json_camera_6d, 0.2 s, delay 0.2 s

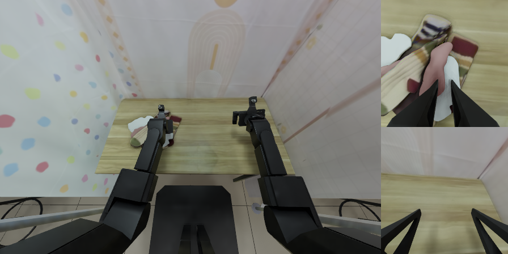R 284 -75 640, 6 -44 90, 99 -7 -11, 99. L -137 6 668, -2 8 100, 100 -5 2, 25. Base. Camera 629, 0 -50 -87
{"right": {"position": [0.284, -0.075, 0.640], "rotation": [-0.107, -0.895, -0.432, 0.992, -0.068, -0.105], "gripper": 0.099}, "left": {"position": [-0.137, 0.006, 0.668], "rotation": [-0.054, -0.995, 0.079, 0.998, -0.053, 0.020], "gripper": 0.025}, "base": [0.000, 0.000, 0.000]}

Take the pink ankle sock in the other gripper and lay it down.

{"right": {"position": [0.284, -0.075, 0.640], "rotation": [-0.107, -0.895, -0.432, 0.992, -0.068, -0.105], "gripper": 0.099}, "left": {"position": [-0.139, 0.001, 0.672], "rotation": [-0.055, -0.995, 0.082, 0.998, -0.053, 0.020], "gripper": 0.000}, "base": [0.000, 0.000, 0.000]}
